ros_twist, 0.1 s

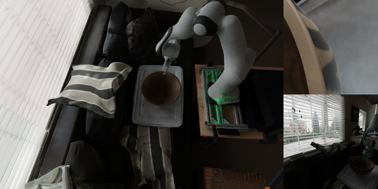R 374 -203 317, 16 48 -86, -27 -82 -51, 69. Camera 502 634 1547, 4 -45 -89, -100 -7 -1

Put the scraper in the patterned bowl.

twist: {linear: {x: -0.054, y: -0.157, z: 0.129}, angular: {x: -0.19, y: 0.02, z: 0.07}}
gripper: {position: 0.069}
